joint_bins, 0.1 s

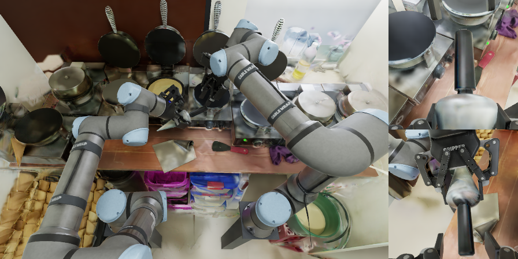R joints -59 -92 -87 -101 127 -85, 391 -42 377, -41 45 -79, 88 44 -20, 53. L joints -86 -58 -128 -65 55 60, 345 38 309, 29 -56 -77, -89 -46 0, 66. Camera -200 3 1018, 57 0 -82, 2 -100 2

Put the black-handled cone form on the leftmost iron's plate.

128 128 128 128 128 128 154 138 114 136 127 125 137 157
